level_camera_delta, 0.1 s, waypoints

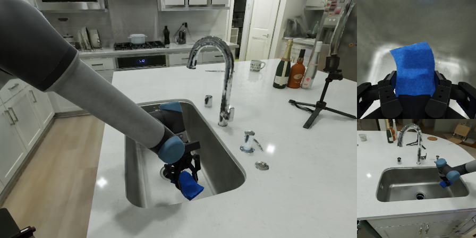R 22 556 513, 19 90 -39, -89 0 -45, 59. Camera 487, -1 49 87, 100 2 0

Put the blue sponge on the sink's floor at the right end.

R498516504500501500462
